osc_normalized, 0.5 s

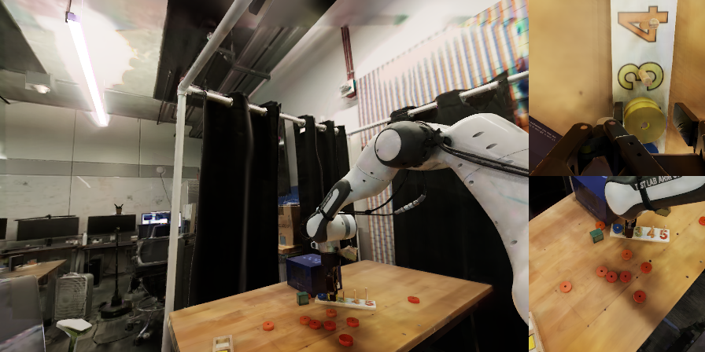R 624 -76 28, -2 0 -100, -66 75 1, 46. Camera -84 503 379, 90 -40 14, -40 -92 -5

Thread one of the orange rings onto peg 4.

[0.005, -0.001, 0.006, 0.005, -0.002, 0.001, -0.11]
